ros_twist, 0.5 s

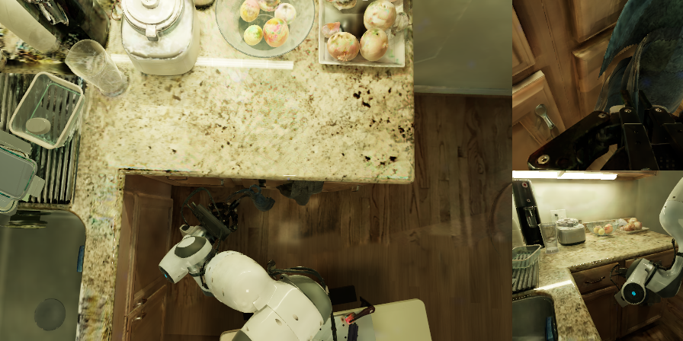R 544 199 -184, 51 -64 -58, -78 -63 0, 8. Camera 511 139 1044, 11 -3 -99, -16 -99 1

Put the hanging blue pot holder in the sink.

twist: {linear: {x: -0.008, y: 0.004, z: 0.027}, angular: {x: 0.00, y: 0.00, z: 0.01}}
gripper: {position: 0.000}
